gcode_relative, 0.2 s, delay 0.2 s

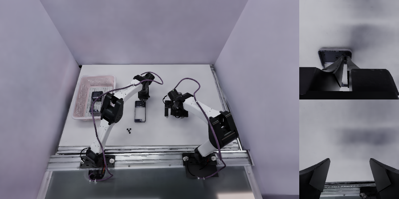R 259 -175 65, 26 -1 -96, -7 -100 -1, 91. L 409 27 33, 27 0 -96, 2 -100 0, 9. Camera -158 5 961, 52 -2 -85, -3 -100 1

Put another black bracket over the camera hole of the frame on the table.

T1 G91 G1 X0.0 Y0.0 Z0.0 A0.0 B0.0 C0.0 S91.6
T2 G91 G1 X0.4 Y0.1 Z0.3 A-0.2 B0.1 C0.2 S0.0
